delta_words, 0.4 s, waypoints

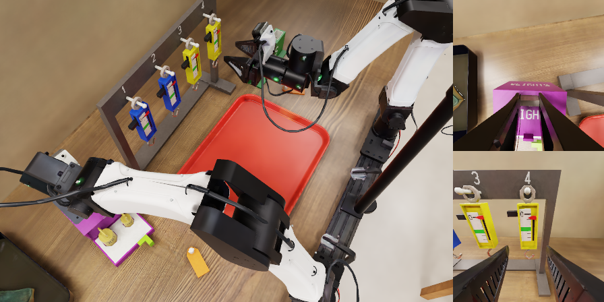R 17 580 631, -87 0 49, 49 0 87, 56. L -308 663 286, -42 83 36, 65 -1 76, 27. Camera 794, 0 86 51, 100 0 0

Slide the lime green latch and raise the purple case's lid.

R right 0 open 1 L left 25 down 15 away 24 tipnear 4 cw 1 tipright 4 close 3
